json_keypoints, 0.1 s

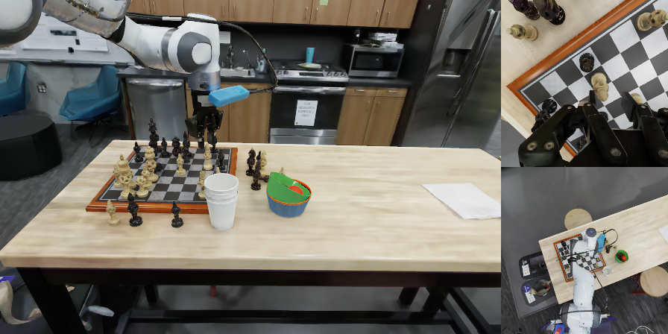R 661 -176 111, -2 1 -100, -92 39 2, 40. Camera -68 -456 467, 85 16 -49, 21 -98 3
{"arm": {"points": [663.1, -176.2, 231.0, 688.9, -187.1, 110.5, 633.4, -163.9, 111.6]}}

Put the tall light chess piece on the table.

{"arm": {"points": [664.7, -177.1, 209.2, 692.6, -188.6, 89.2, 637.2, -165.4, 89.1]}}
